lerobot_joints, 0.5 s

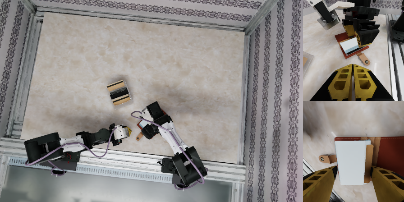R joints 33 85 41 -39 -14 -16, 177 -136 23, -5 25 -97, 76 -62 -20, 69. L joints -63 92 17 46 2 1, 143 -26 48, 33 -81 -49, -93 -38 0, 0. Camera 55 -150 1451, 18 2 -98, 11 -99 0
{"right_j1.pos": 33.0, "right_j2.pos": 85.5, "right_j3.pos": 41.4, "right_j4.pos": -39.4, "right_j5.pos": -14.2, "right_j6.pos": -15.6, "right_grip.pos": 74, "left_j1.pos": -63.5, "left_j2.pos": 91.7, "left_j3.pos": 16.9, "left_j4.pos": 45.8, "left_j5.pos": 2.0, "left_j6.pos": 0.6, "left_grip.pos": 0}

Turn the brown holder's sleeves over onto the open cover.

{"right_j1.pos": 29.5, "right_j2.pos": 87.1, "right_j3.pos": 43.3, "right_j4.pos": -44.5, "right_j5.pos": -22.5, "right_j6.pos": -20.2, "right_grip.pos": 71, "left_j1.pos": -63.5, "left_j2.pos": 91.7, "left_j3.pos": 16.9, "left_j4.pos": 45.8, "left_j5.pos": 2.0, "left_j6.pos": 0.6, "left_grip.pos": 0}
